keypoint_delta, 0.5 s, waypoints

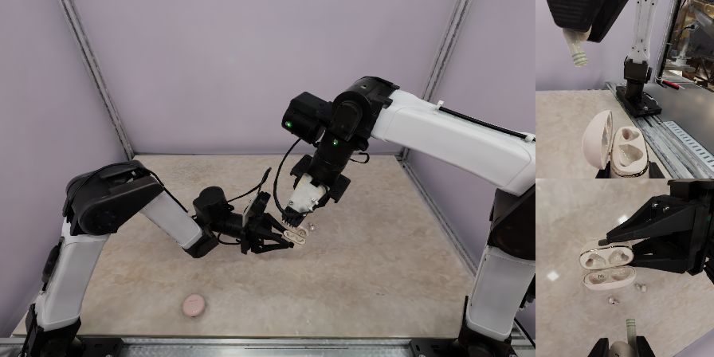R 79 399 399, -21 97 13, -81 -25 53, 18. L 36 492 375, 92 -6 -38, -38 -17 -91, 23. Camera 642, -1 64 77, 100 1 0

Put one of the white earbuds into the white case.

R471518452519487565521489548 L500500500502501506498498495
